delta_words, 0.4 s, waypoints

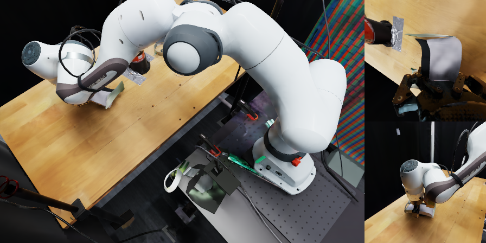R -378 811 559, 10 95 28, -32 30 -90, 88. Camera 851, 0 89 46, 100 0 0

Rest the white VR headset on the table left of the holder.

R left 4 up 41 near 12 tipaway 0
